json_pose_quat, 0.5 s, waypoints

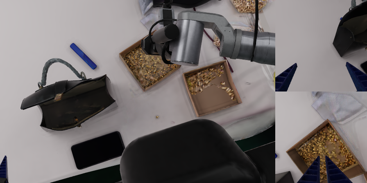R 408 -127 73, 31 15 -94, -30 -92 -25, 14. L 240 408 198, 74 -33 -59, -40 -92 2, 103. Camera 140 18 1096, 15 -5 -99, -32 -95 0
{"right": {"position": [0.408, -0.127, 0.073], "rotation": [0.102, -0.970, 0.170, -0.140], "gripper": 0.014}, "left": {"position": [0.240, 0.408, 0.198], "rotation": [0.099, 0.873, -0.177, 0.444], "gripper": 0.103}}

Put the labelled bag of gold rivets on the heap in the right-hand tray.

{"right": {"position": [0.408, -0.125, 0.090], "rotation": [0.101, -0.971, 0.168, -0.139], "gripper": 0.088}}
